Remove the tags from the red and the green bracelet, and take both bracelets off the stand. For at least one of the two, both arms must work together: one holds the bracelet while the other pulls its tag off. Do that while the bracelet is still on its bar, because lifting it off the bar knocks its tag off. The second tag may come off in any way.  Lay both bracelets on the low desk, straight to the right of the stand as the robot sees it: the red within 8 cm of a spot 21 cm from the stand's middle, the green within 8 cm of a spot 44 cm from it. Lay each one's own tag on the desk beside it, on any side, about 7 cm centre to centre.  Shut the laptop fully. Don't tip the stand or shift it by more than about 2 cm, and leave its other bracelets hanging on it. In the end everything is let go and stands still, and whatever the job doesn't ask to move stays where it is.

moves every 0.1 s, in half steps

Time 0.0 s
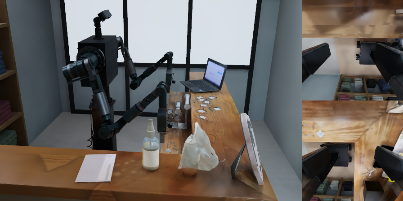C520 R514680607502600503488503401080e450665606 L536684817497600503489503401080e476666828

R502500516500500496495 L503496492500510500495
R508496537501496492495 L506490479500522500495
R511498571500494486490 L509482461500542500490
R514498601500492480490 L515474444498560500490
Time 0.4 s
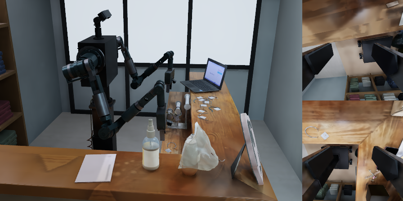C520 R516681616509600502490503401070e448667610 L538681811497600503465502406069e479664828

R516496619501490476490 L520466429498574498490
R517494627501490474490e475516545 L522460419498584498490
R516496631501488474490e483504496 L522460415498588498490e552462484
R514498631499488474490 L524460413498590498490e552458482
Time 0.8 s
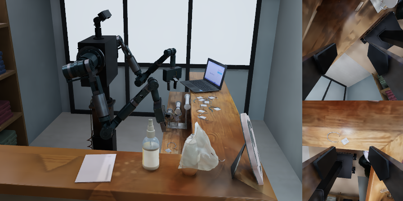C520 R519682643527596503496504400055e443670616 L542673794499600502415500447053e490657827

R513498627499488476490 L522466411498590500490
R513496629499488474490 L522468411498590498490
R514494635501488474490 L520472411498590498490
R512494636501488476490e507498539 L520478415500590500490
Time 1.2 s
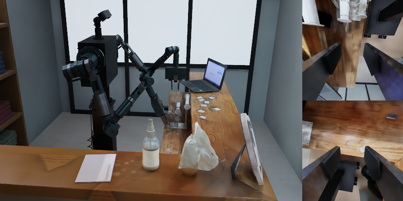C520 R522683666543590503503502400042e442670619 L546667776500600500400500506040e500647824

R514494631501490476490e513494539 L522484415500590498490
R514492631499490476490 L520488415500590498490
R512494634501492478490 L518494417502590500490
R514494635502492480490 L520498415502588500490
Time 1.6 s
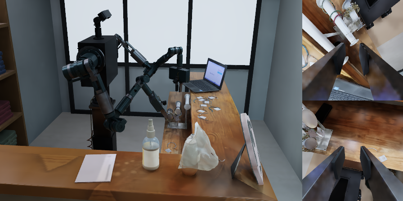C520 R525684696559581505509500400025e444669631 L551665755500600500435500576022e509634817

R516496633502494484490 L520500417500586500490
R518494635502496484490e527474571 L519500419500586500490
R519492623502498486492e532468567 L516500432500574498494
R520490612503498488500 L513500440500562498500
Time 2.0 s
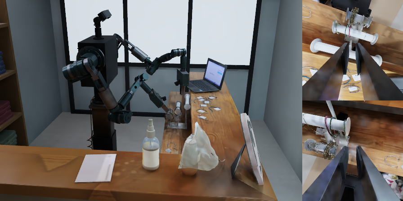C520 R529686722567574506510499400013e448665645 L555665739500600499490501600011e514623808

R514490581503498492500 L507502459502544500500
R506490552 L505500473502526500500
R503490526e521484510 L502500486500512500500
R501488512e520490498 L500502496e495508493
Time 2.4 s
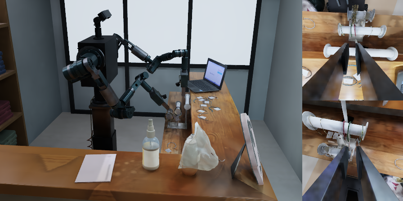C520 R531686730568573507510500400013e450662652 L556665734500600500508500600011e514619803

R505486507 Le495508495
R501488508 L496502497
R501488508
R503490508
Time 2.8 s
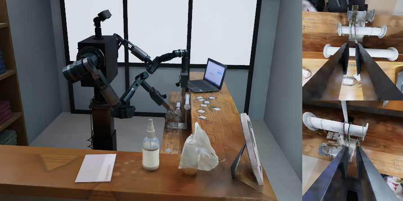C520 R531686731569572507510500401013e450661652 L556665734500600500508500600011e514620803

R501492506
R500496502
hold
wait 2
R506508501 L500518502
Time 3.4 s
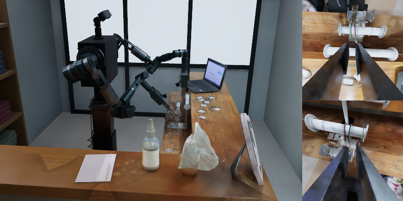C520 R531685731569572507510500401013e451661652 L556666734500600499508501600011e514621803

R510518501 L500534502
R512520501500502498500 L496560500
R514518502e519492488 L494580497
R512514503e524490485 L492568497
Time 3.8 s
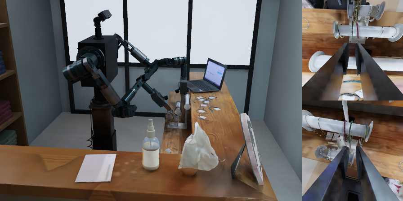C520 R534689732570572507510500400013e452660651 L555678733500600499508501600011e511627804

R516508500500498498500 L494548499e483532492
R510508503 L498532500e485526492
R506508503 L496524498
R504504502e511494495 L498512500
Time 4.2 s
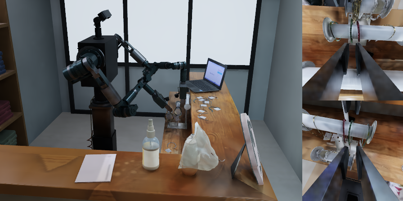C520 R536691732570571507511500401013e454660650 L554685734500600500508500600011e509631803

Re511494493
hold
hold
hold
L502510498502498500500
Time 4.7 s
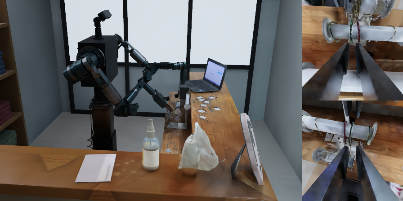C520 R536690733570571508511500401013e455659650 L555686734500600500508500600011e509632803

L502522496
L500524496
L500522498
L500520500
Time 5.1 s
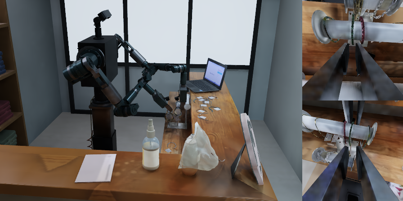C520 R536690732570571508511500401013e455659650 L555690733500600500507500600011e508633802

L500518502e490516497
L500508504500500498495e490516497
L498500502500500500495
L500500502500500500495
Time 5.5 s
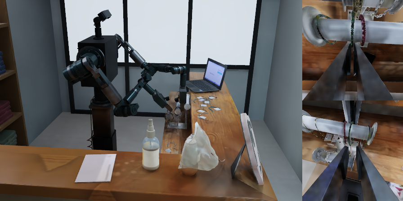C520 R536690732570571508511500401013e455659650 L555692733501600501507499600002e507635802

hold
L500490496504500502500
L499478490510500501500
L501476488512502499500
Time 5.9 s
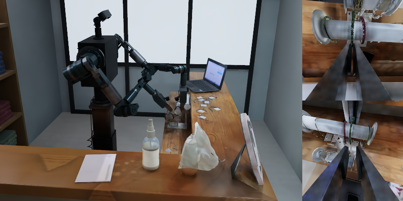C520 R536690732570571508511500401013e455659650 L555690732500600505507495600002e508632798

L501476488510502501505
L501486492
L500496496
hold
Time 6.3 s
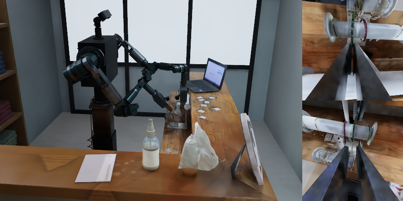C520 R536690732570571508511500401013e455659650 L555687731500600509508491599002e508629795

hold
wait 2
R508510503 L502500500
R519522504 L502498500
R521524504
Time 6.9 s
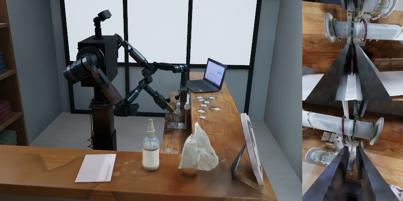C520 R538694733570571508511500401013e456658650 L555687731500600509508491599002e508629795

R521524504
R520520502e518488496
R518516500e521486493
R518510500
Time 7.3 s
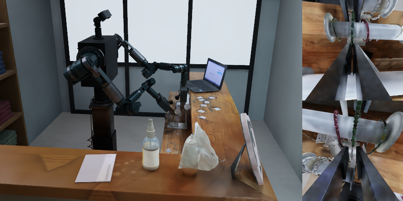C520 R543698733570571507510500401012e459656650 L555687731500600509508491599002e508629795

R512514501
R506508501502500500495
R502502500502500500495
R500500500500500500495
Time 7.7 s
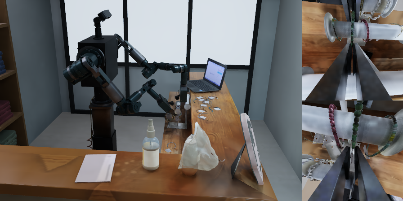C520 R544699733570571508510501401004e459656650 L555687731500600509507491599002e508629795

R500500500500500500495
hold
hold
hold
R498504502498500500505 L500498500
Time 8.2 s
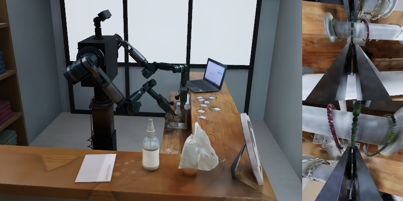C520 R544699733570571508510501401001e459656650 L555687731500600509507491599002e508629795

R496508502 L498494498
R496510500e511494493 L498494498
R500508500e513492492 L498494498
R504502500
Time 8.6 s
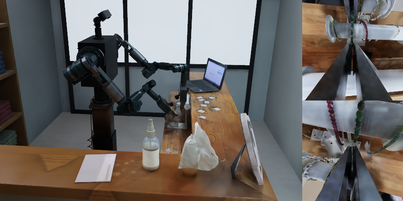C520 R543701734570571508511500401001e460655650 L555686731500600509508491599002e508628794

hold
hold
hold
hold
R500492500 L502498502498496498500
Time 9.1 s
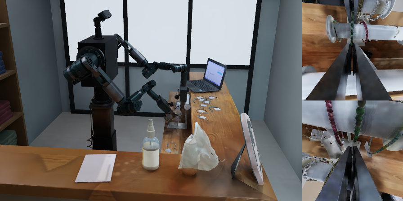C520 R543701734570571507511500401001e460655650 L554686731500600509508491599002e508628795

R500484500 L505496505496494498500
R494486499 L504490503
R488490497 L502482500
R486488500 L500478498
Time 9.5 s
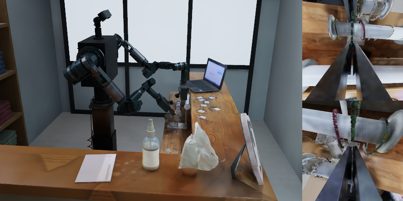C520 R542697733571571507510501400001e461655649 L555683732500600508505492600002e509628796

R484482502e511492493 L500476496
R482478502e513492492 L500476496
R482474500 L500476498
R471468495498498500500 L500486500
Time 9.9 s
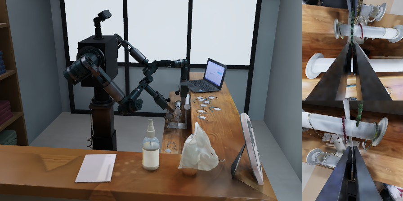C520 R537693733570571507510500401001e462655647 L555678731500600507505493600002e510626795

R463460490
R476476467492490499500
R489492445483482496500
R497508410473478495500
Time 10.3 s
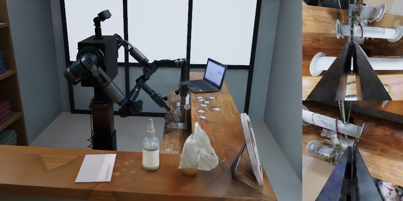C520 R533688724570571508520491402001e464655637 L555678731500600507506493600002e510626795

R497516390469472496500
R502520381467470494500
R506522378463470492500
R510524380461468495500
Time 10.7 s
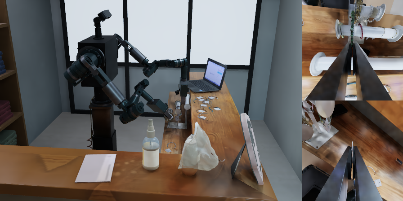C520 R533693700571570506542465416001e467652613 L555678731500600507506493600002e510626795

R512526382459468495500
R520530381457468493500 Le505496509
R522534383455468495500 Le505496509
R524534380455468495500e487458411
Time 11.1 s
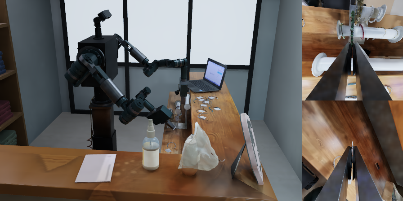C520 R536699676573569502559440446001e468642591 L555678730500600507506493600002e510625795

R526534380455468495500e482458416
R522534385455470495500
R523530392457470495500
R517542425471480497500
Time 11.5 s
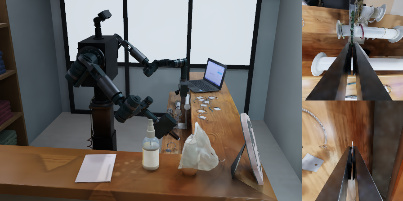C520 R542706653575566498565426482001e465634577 L555678730500600507506493600002e510625795

R510552452484490500500
R506554481492494501500
R506552497
R502540502
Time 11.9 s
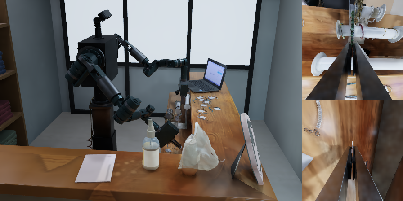C520 R543717649575566497565425489001e463635576 L555678731500600507506493600002e510625795

R498526502e489520507
R498512500500500500514e490514503
R496504500500500500511
hold
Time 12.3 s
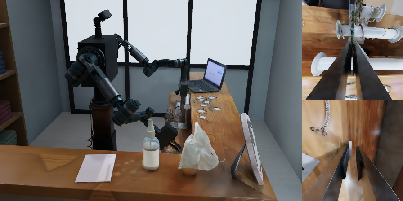C520 R542720649575566498566425489013e462638577 L555678731500600507506493600002e510625795

hold
hold
hold
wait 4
R490488497 L496486498498500498500
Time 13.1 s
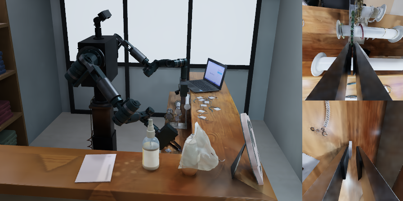C520 R542719649575566498566425489012e462637577 L554677731500600507505493600002e510625795

R479478496 L492472497
R471460508 L485470476490502501500
R466444518 L481470456480502502500
R469420540506506497500 L483488425464502504500
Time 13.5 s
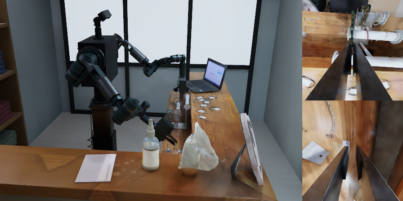C520 R535709652575566497565425488012e462637576 L552671723500600495506505600002e510626796

R469402558513514494500 L484508397450502506500
R470406582530532484500 L481514395448502506500
R471416592544548477500 L482514399450502506500e484538520
R468424605551552476500 L488510431466502504500e497518523
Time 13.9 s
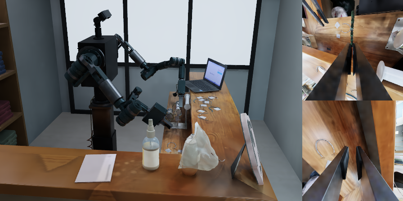C520 R530689668582556488545424452012e465645592 L548673701495591458507542590002e506634798

R470428602553556473500 L496508466482500502500
R470426604553558473500 L498504484490500501500
R468428605553556475500 L498504498
R486448600540540481500 Le514484514
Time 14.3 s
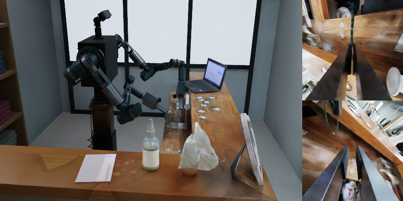C520 R525674686584546473505443418012e463657622 L547674698495588453507547588002e505636799

R503470596525524489500 Le516480516
R510488567513512494500 L502500504
R513498543
R508500517
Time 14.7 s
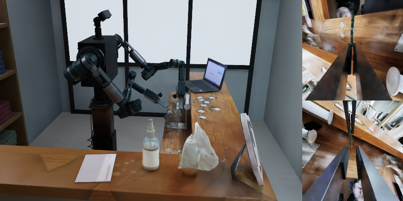C520 R527671700583545469493453412012e461657641 L548674698495588453507548588002e507634801

R500498504
hold
hold
hold
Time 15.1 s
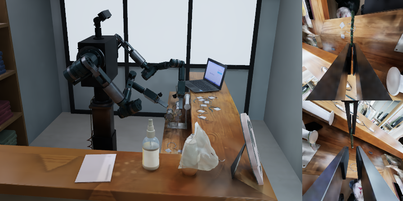C520 R527671701583545469493453412012e461657641 L548674698495588452507548588002e507634801

hold
R512508499492502499500
R526514497486504498500
R529516492490504497500
R533518488494504499500
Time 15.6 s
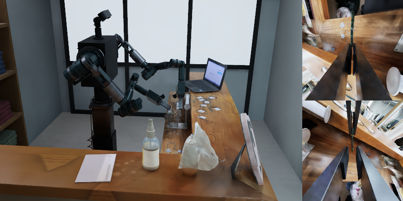C520 R531674700583542464490448415012e462656643 L548674698495588452507548588002e507634801

R529516486
R523514487
R513508490498500500495
R503502496498500500495
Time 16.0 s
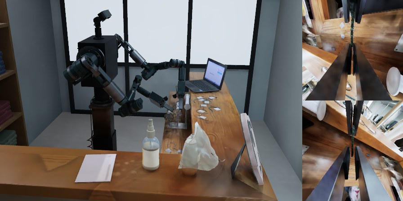C520 R536676698583541462489446417008e463655642 L548674698495588452507548588002e507634801

R500500500500500500495
R500500500500500500495
hold
hold
hold
R500500500500500500505
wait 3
L502500500500500500514
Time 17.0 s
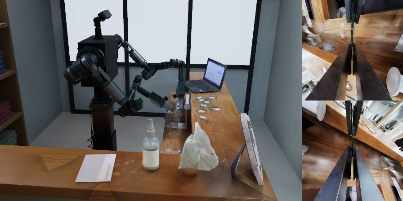C520 R536676698583541462489446416002e463655642 L548674698495588452507548588006e507634801

L502500502502500502514
L503486510
L504470518
R487502490 L500464532506498497500
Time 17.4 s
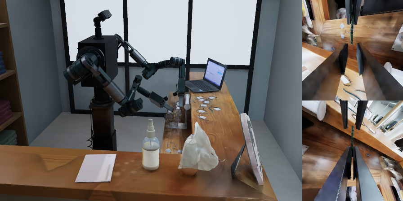C520 R536676697583541462489446417002e463656640 L548670701495589454507546588015e508632803

R475506479 L498464549512496497500
R470520451493492505500 L488492572523494493500e512490535
R467530425487484510500 L481524593535492488500e504504534
R484540401476470515500 L476538606543490487500
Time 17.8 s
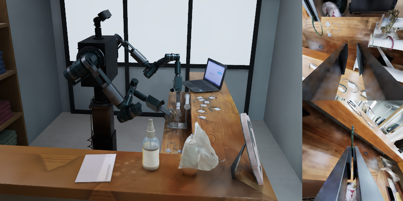C520 R529681686584543468501440420002e462657625 L545670718503596474503526596015e510632809

R501546387466458520500 L471542610547488486500
R504546379464458522500 L477544591537492490500e481536508
R502548379464458522500 L484546570525494493500e470552502
R503550375464458520500 L488548538512496499500
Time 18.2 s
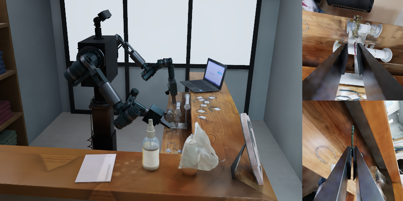C520 R529690665584551483533426441002e461650593 L541679736511599498498503600015e507638812

R503550373464458522500 L496546515
R505546375464460522500 L501534510e471538495
R507544374464462520500 L502522504e470540483
R506548403474472515500 L498514496
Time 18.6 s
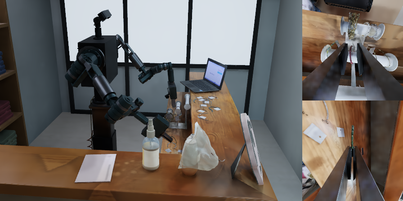C520 R530703638577563496562424480002e455629564 L541687738512599499498501600015e502645812

R508550431483482510500
R506554469493490505500
R507558491 Le484518486
R500544502 Le482520484
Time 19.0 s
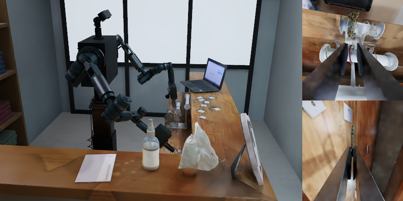C520 R532714632575566498565425489002e452627561 L541687738512599499498501600015e500647810

R498528500 L496502498
R498514502500500500514
R498504500500500500512
hold
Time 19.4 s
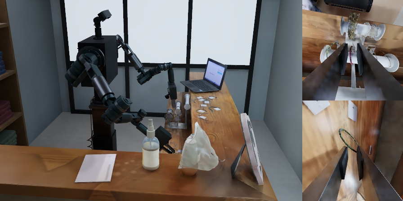C520 R532716632575566498565425489015e452629562 L541687738511599499498501600015e500647810

hold
hold
hold
hold
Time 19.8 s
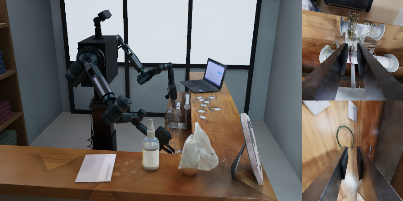C520 R532716632575566498565425489015e452629562 L541687738511599499498501600015e499648810

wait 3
R492488499 L502510496496490500500
R484478498 L501522492494480501500
R476468505498500500522 L500526496498486500500
R473458511498500500522 L498524502
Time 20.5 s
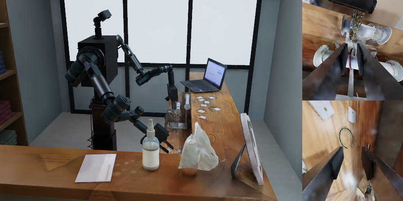C520 R527711633575566497565425489034e452627561 L541691737511599498489503599015e497650809

R474444531504502500500 L500520502
R477434543508504499500 L502518500e487512493
R479442563516506498500 L500510500500500500495e487512491
R483452575522512497500 L498502498500498502495
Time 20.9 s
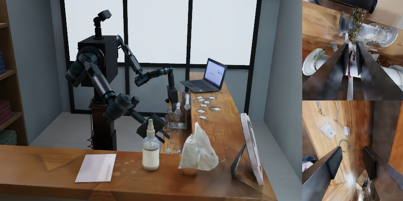C520 R522699643576565498564426480036e455628563 L541694738511599498488503599012e495652809

R487464590532518498500e536534552 L500500500500500502494
R492474602540522497500e536546564 L500500500500500500494
R497482607540524497500 L500500500500500500495
R495488609542526497500
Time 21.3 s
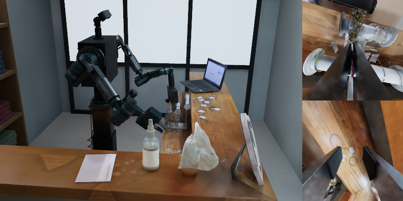C520 R521694661577564503557433452036e460637575 L541694737511599498488503599002e495652808

R493486610544526497500 L500494500504504500500
R493486612546524498500 L498488500508508501500
R493488612546524498500 L500486500508510503500
R491488612544526499500 L502486500509510505505
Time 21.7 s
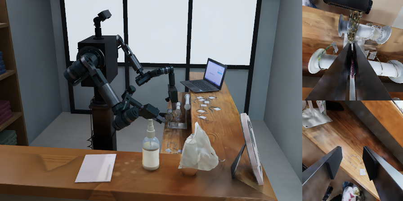C520 R520691687580559509540457419036e459653596 L541692738509600503494497600002e497649806

R491486612544526499500e489548606 L500488502502514516500
R491484614544524499500e482542605 L500488504497516525500
R495486611540522497500 L503488508495514527500
R499490609538522499500 L503490506493516529500
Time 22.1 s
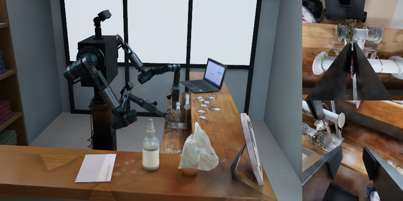C520 R519688711584554511522486403036e455662619 L540690739490600501507499600002e501643804

R507490608530518500500 L503490506495512529500
R513494605522512499500 L502488504498508531500
R524496600514508498500 L504488500500504530500e534440480
R531498591506504499500 L504488498502502530500e535430474
